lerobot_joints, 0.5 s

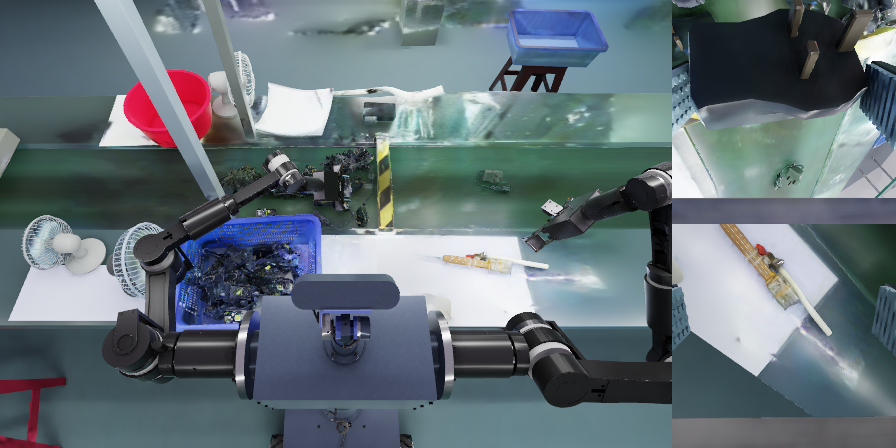R joints 52 -2 -111 100 122 -21, 307 -490 433, 32 -3 -95, 63 -74 23, 84. L joints 3 77 -65 102 -49 39, 604 -20 182, 48 -42 -77, 86 4 51, 78. Camera -140 7 1266, 49 1 -87, 0 -100 -1
{"right_j1.pos": 51.7, "right_j2.pos": -1.5, "right_j3.pos": -110.8, "right_j4.pos": 100.4, "right_j5.pos": 121.5, "right_j6.pos": -20.8, "right_grip.pos": 100, "left_j1.pos": 3.0, "left_j2.pos": 77.3, "left_j3.pos": -65.2, "left_j4.pos": 101.7, "left_j5.pos": -49.2, "left_j6.pos": 38.5, "left_grip.pos": 92}

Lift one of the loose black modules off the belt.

{"right_j1.pos": 51.7, "right_j2.pos": -1.5, "right_j3.pos": -110.8, "right_j4.pos": 100.4, "right_j5.pos": 121.5, "right_j6.pos": -20.8, "right_grip.pos": 100, "left_j1.pos": 9.3, "left_j2.pos": 69.7, "left_j3.pos": -86.1, "left_j4.pos": 110.1, "left_j5.pos": -23.5, "left_j6.pos": 62.8, "left_grip.pos": 84}
